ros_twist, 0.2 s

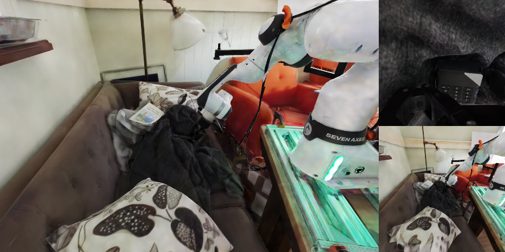R 423 -451 65, 55 17 -82, -17 98 9, 70. Camera 307 453 694, 12 -85 -51, -99 -14 1

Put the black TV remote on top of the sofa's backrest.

twist: {linear: {x: -0.002, y: -0.003, z: 0.000}, angular: {x: 0.01, y: 0.00, z: 0.00}}
gripper: {position: 0.066}
